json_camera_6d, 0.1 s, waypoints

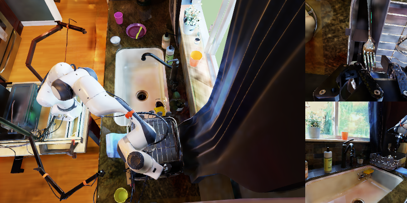R -2 361 1077, 19 39 90, -22 -88 43, 46. Camera 1303, 1 -45 -89
{"arm": {"position": [-0.002, 0.361, 1.077], "rotation": [-0.957, 0.277, 0.085, -0.217, -0.879, 0.425], "gripper": 0.046}}

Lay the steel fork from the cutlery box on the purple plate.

{"arm": {"position": [-0.001, 0.364, 1.079], "rotation": [-0.955, 0.281, 0.096, -0.212, -0.872, 0.440], "gripper": 0.007}}
